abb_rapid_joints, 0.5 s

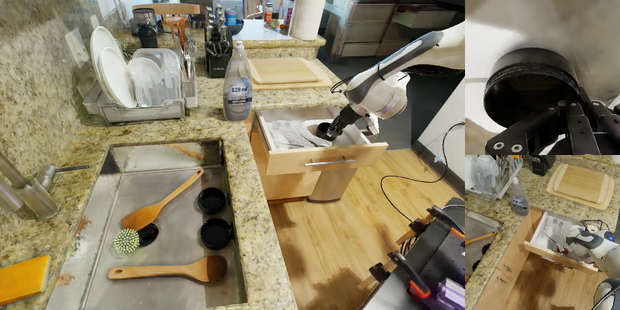R joints -37 45 20 -112 29 168 -84, 635 -182 -97, 35 21 -91, -52 86 0, 7. Camera 263 614 504, 58 -44 -68, -59 -80 2
MoveAbsJ [-37.3,44.7,20.0,-111.8,28.5,167.5,-83.8], vmax, fine, tool0;
g_MoveTo 6.7;

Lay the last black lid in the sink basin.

MoveAbsJ [-36.8,42.5,19.5,-112.8,28.4,166.3,-82.6], vmax, fine, tool0;
g_MoveTo 0.0;
